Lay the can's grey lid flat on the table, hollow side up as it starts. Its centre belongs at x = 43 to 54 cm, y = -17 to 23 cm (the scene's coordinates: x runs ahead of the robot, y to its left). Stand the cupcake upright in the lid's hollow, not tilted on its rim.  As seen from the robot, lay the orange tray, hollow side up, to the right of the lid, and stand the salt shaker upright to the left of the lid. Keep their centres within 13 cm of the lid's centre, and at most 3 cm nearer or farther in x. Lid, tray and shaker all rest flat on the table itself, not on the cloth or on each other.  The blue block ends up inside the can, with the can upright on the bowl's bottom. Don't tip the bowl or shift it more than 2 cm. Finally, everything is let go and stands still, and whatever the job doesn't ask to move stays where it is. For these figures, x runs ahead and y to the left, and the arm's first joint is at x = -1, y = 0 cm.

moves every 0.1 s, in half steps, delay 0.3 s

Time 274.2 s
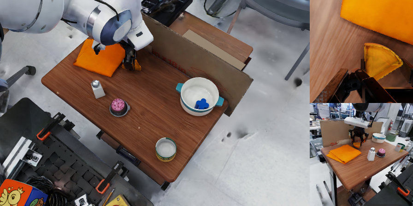C564 R482691384500600502512498599058e423559300

R506436299
R503452298
R500482308
R500504318
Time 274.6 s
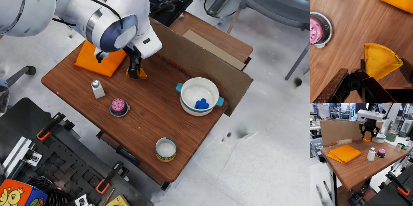C564 R487681360499600500512500599058e423548290

R497528352
R494546384
R491550428
R490550459
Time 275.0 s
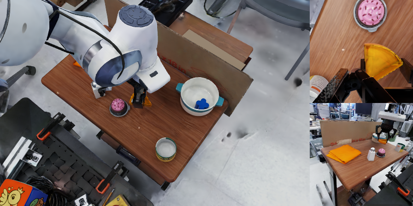C564 R490683336499600500512500599058e423542281

R493544484
R497540495
R498532500
R502526502
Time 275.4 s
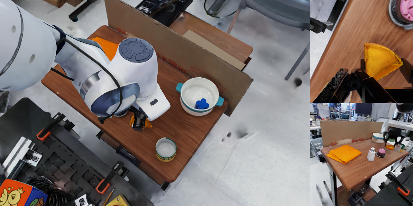C564 R489691327499600500512500599058e425542280

R502518502
R503514503
R505510505
R505506505
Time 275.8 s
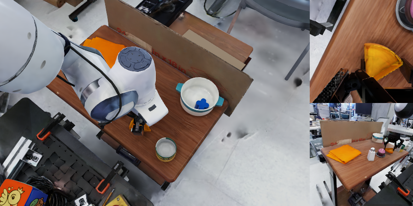C564 R488696326499600500512501599058e427544282

R505502505
R505500505
R507498506
R507498506
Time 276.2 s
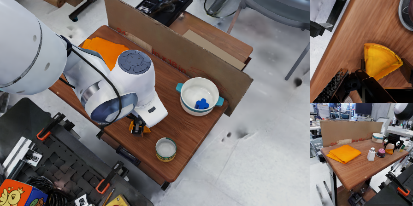C564 R488698326499600500512501599058e428545282

R505498505
R503500505
R502500502
hold
hold
